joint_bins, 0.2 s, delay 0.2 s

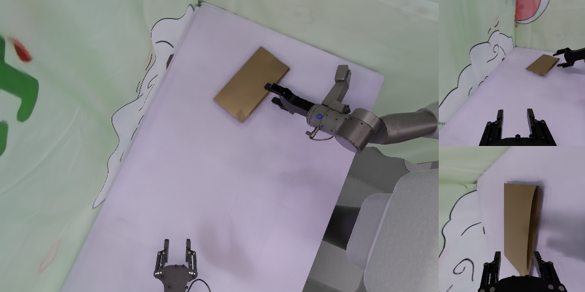R joints -25 27 -23 -129 90 -48 -47, 365 -241 63, 79 -21 -57, -55 15 -82, 54. L joints -50 81 77 -99 -66 -13 -42, 428 206 192, 39 -88 -29, -91 -41 1, 39. Camera 390 68 939, 6 -13 -99, -91 -40 0

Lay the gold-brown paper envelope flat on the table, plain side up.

127 126 129 128 125 130 126 200 128 128 128 128 128 128 128 145
